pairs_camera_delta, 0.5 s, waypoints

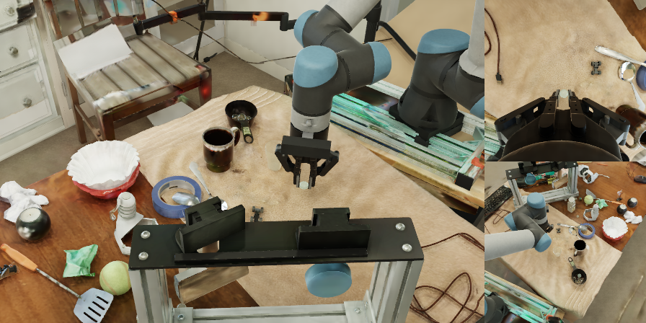R 132 37 1208, 0 74 67, -98 -12 14, 18. Camera 910, 0 -75 -67

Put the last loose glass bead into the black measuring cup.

position x=-98 y=-118 z=+95 rotation rx=+0.0 ry=+0.0 rz=+0.1 grip=-18
